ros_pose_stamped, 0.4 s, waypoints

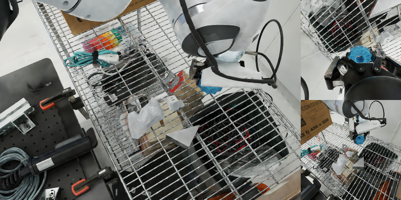R 745 -17 62, 0 -3 -100, -87 48 -1, 82. Camera 425 -248 703, 18 37 -91, 90 -44 0
pose: {position: {x: 0.7450, y: -0.0168, z: 0.0619}, orientation: {x: 0.507, y: -0.861, z: 0.014, w: 0.010}}
gripper: {position: 0.0816}

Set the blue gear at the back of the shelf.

pose: {position: {x: 0.7523, y: -0.0121, z: 0.0254}, orientation: {x: 0.486, y: -0.874, z: -0.001, w: 0.001}}
gripper: {position: 0.0417}
